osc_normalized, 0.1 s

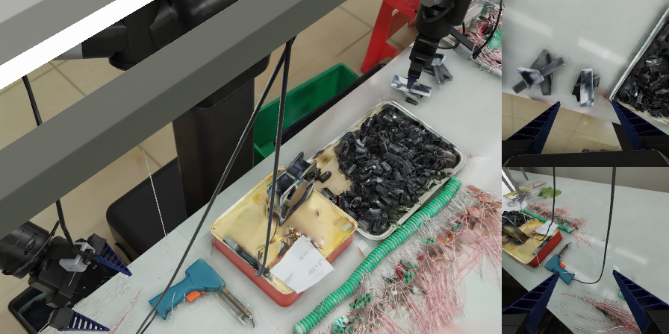R 240 -500 206, 69 43 -58, 52 -85 -2, 103. L 204 430 77, 0 0 -100, 41 -91 0, 103. Camera 717 -630 1227, -42 40 -82, 69 72 0

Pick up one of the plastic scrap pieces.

[0.000, 0.000, 0.000, 0.000, 0.000, 0.000, -1.00, 0.004, -0.002, -0.012, 0.000, 0.000, 0.000, -0.24]
